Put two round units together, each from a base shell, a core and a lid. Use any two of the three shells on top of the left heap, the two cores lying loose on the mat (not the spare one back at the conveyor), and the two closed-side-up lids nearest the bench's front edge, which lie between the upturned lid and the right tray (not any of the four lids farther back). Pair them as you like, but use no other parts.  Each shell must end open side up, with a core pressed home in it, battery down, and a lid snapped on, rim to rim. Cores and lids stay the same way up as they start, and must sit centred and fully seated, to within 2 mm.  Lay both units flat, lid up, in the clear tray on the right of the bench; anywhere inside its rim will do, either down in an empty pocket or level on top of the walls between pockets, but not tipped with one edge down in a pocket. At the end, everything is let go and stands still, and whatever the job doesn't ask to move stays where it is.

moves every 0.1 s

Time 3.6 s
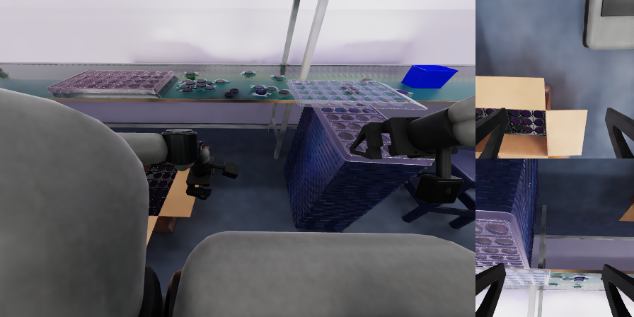C545 R577556316498582557400499498089e619554232 L475610326500600504494504400089e416523271

R501477500e499478498 L498478501e498477502
R500482499e499477498 L498476501e498476502
R500478499e499477498 L498476499e498476501
R500479500e499477498 L498478501e498477502
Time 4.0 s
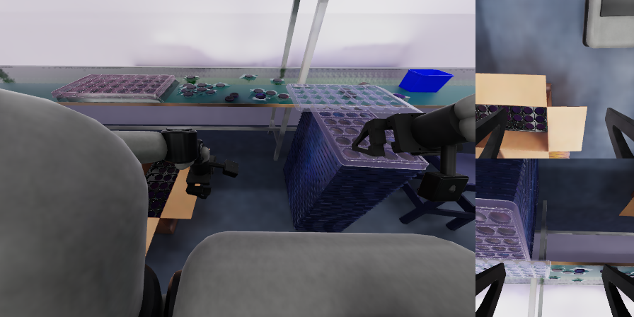C545 R578554317498582557400499498089e620552232 L475608326500600505494505400089e417522270

R500480499e499476498 L498478499e498476502
R500479499e499477498 L498477499e498476501
R501474500e499477499 L498477500e498477501
R500477500e499478499 L498478501e498478502
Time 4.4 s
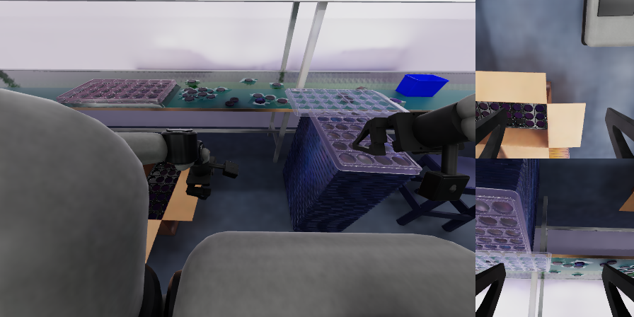C545 R575557318498582557400499498089e618554234 L473611327500600504494504400089e415524272

R499484499e499478498 L498477500e498476502
R501476500e499477499 L499476501e498476501
R501477500e499478498 L499477501e498477502
R500482499e499477498 L498477500e498476502
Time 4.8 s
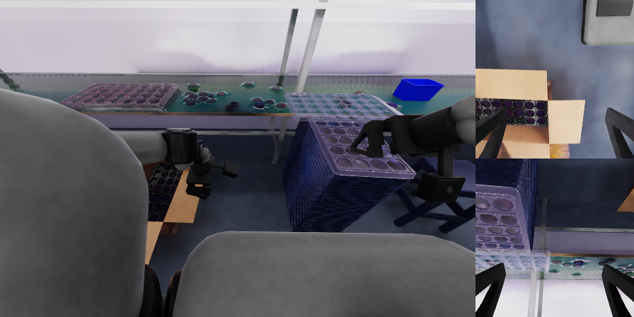C546 R575557315498583556400499498089e618554231 L473610324500600504495504400089e415524269

R500478499e499477498 L498477500e498476501
R500478500e499477498 L498478501e498478502
R500480499e499476497 L498478500e498477502
R500480499e499477498 L498477499e498476501
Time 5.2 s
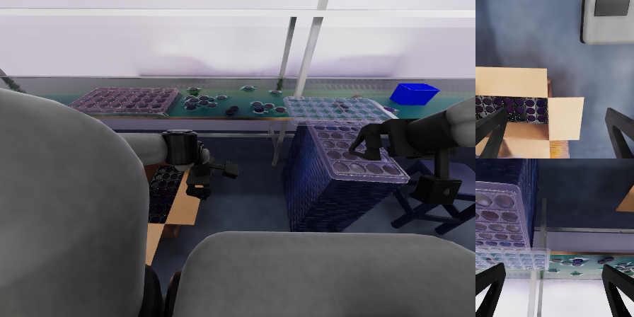C545 R572555319497583555400499496089e616551235 L470608326500600504496504400089e413521271

R501475500e499478499 L499476500e498476501
R501477500e499478499 L498477502e498477502
R500482499e499478498 L498477501e498476502
R500477499e499478499 L499477500e498476501
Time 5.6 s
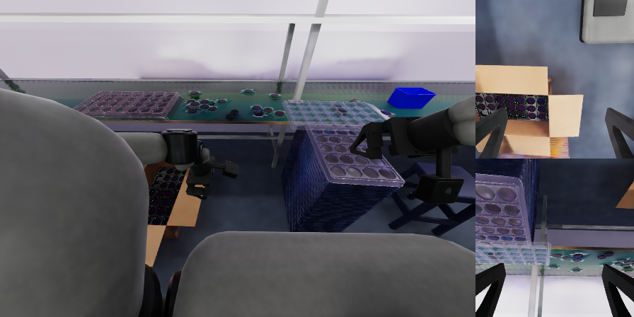C546 R577556316498582557400499498089e619554232 L475610325500600504495504400089e416524270

R500484500e499484498 L498484501e498484501
R500495499e499490498 L498491500e498490501
Re499496498 L498496500e498495501
Re499497498 L498497500e498497501
